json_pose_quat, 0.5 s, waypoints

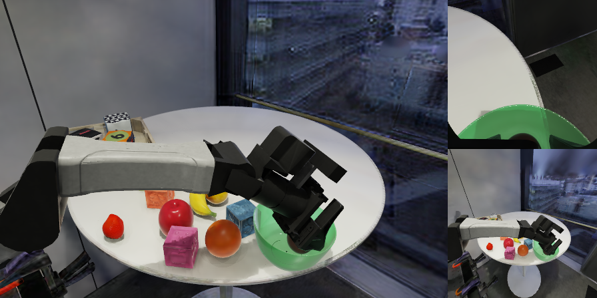R 586 -307 45, 70 -35 -62, -45 -89 0, 63. Camera 182 -478 455, 62 62 -48, 70 -71 0
{"arm": {"position": [0.586, -0.307, 0.045], "rotation": [0.100, 0.876, -0.207, 0.424], "gripper": 0.063}}

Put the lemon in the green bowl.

{"arm": {"position": [0.574, -0.284, 0.157], "rotation": [0.121, 0.850, -0.200, 0.472], "gripper": 0.059}}
